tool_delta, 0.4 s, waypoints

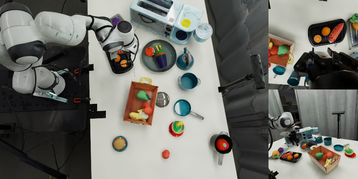R -39 1134 487, 1 100 0, -20 0 98, 63. Camera 1285, 0 97 23, 100 0 0

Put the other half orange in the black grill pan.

R501500497500500500500
